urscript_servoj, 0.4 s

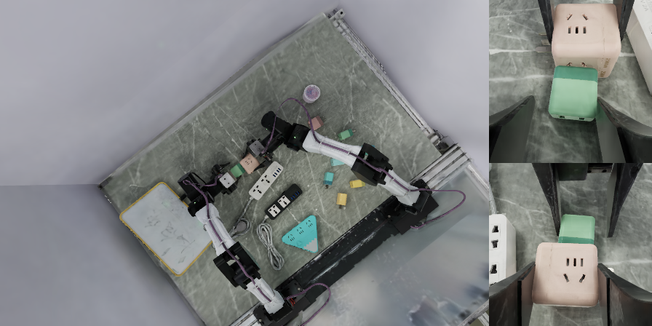R joints 26 147 114 -7 -64 -37, 474 75 53, -7 95 -29, 100 7 0, 58. L joints -2 142 103 -34 71 74, 491 140 24, 7 -95 -30, -100 -6 -3, 62. Camera 408 153 1347, 6 -5 -100, -61 -79 0
servoj([0.4479, 2.5668, 1.9933, -0.1294, -1.1101, -0.6434]) # right
rq_move(94) # right
servoj([-0.0355, 2.4747, 1.8032, -0.6014, 1.2387, 1.2920]) # left
rq_move(85) # left

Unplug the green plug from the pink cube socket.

servoj([0.4481, 2.5910, 1.9741, -0.1734, -1.0739, -0.6445]) # right
rq_move(129) # right
servoj([-0.0282, 2.4792, 1.8052, -0.6984, 1.2713, 1.3409]) # left
rq_move(178) # left
